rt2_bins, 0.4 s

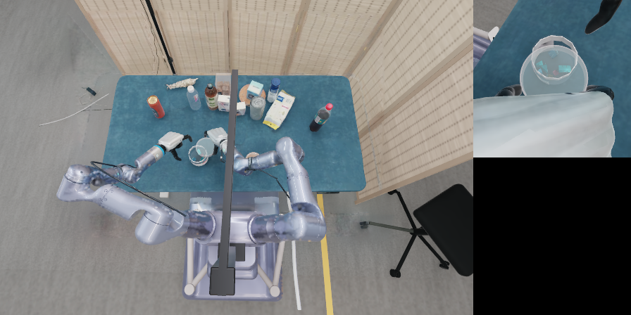R 391 129 104, -27 50 -82, 89 46 0, 93, tips -15 77 133, -22 156 138, -27 79 86, -39 82 70, -56 79 65. L 349 246 139, -23 -52 -82, 91 -41 0, 95, tips 14 76 133, 26 158 138, 30 80 88, 41 82 68, 57 79 64. Camera -34 -14 1213, 31 1 -95, 4 -100 0

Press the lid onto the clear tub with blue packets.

0 125 138 125 130 128 133 65 128 128 128 128 128 128 128 128 128 128 128 128 128 128 128 128 128 128 128 128 128 0 128 128 128 128 128 128 128 128 128 128 128 128 128 128 128
